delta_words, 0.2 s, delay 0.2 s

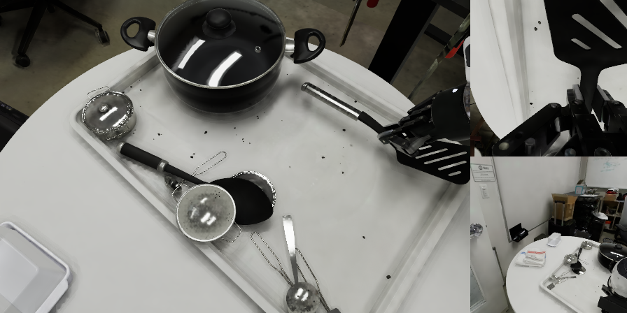R 266 481 291, -31 90 30, -64 4 -77, 16. Camera 536, -1 89 46, 100 1 0

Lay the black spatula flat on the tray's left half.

R left 15 down 32 away 8 tipnear 2 cw 2 tipleft 1 close 16
